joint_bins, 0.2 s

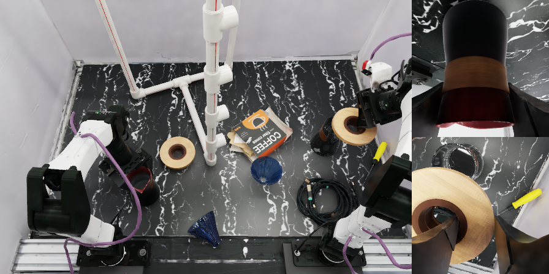R joints -25 93 90 -67 -21 -41, 328 -414 214, 46 18 -87, 35 -94 -1, 41. L joints -5 86 59 -70 7 -53, 195 239 99, -12 -12 -99, 76 -65 -1, 69. Camera -171 20 976, 50 2 -86, 1 -100 -2

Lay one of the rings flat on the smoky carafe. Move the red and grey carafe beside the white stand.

128 128 128 128 128 128 71 128 128 128 128 128 128 164
